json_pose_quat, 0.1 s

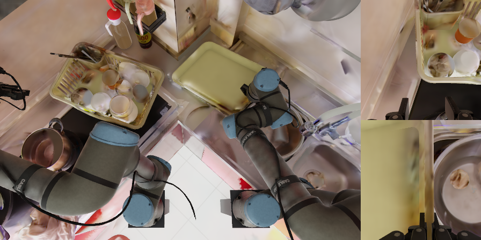R 459 -244 169, 18 -10 -98, -67 -74 -5, 8. L 425 658 375, 39 -16 -91, -38 -93 0, 49. Camera 32 32 1218, 30 4 -95, 0 -100 -4
{"right": {"position": [0.459, -0.244, 0.169], "rotation": [0.013, 0.927, -0.360, 0.105], "gripper": 0.008}, "left": {"position": [0.425, 0.658, 0.375], "rotation": [0.040, 0.959, -0.187, 0.210], "gripper": 0.049}}

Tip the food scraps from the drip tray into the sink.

{"right": {"position": [0.461, -0.245, 0.153], "rotation": [-0.005, 0.925, -0.362, 0.112], "gripper": 0.000}, "left": {"position": [0.425, 0.657, 0.375]}}
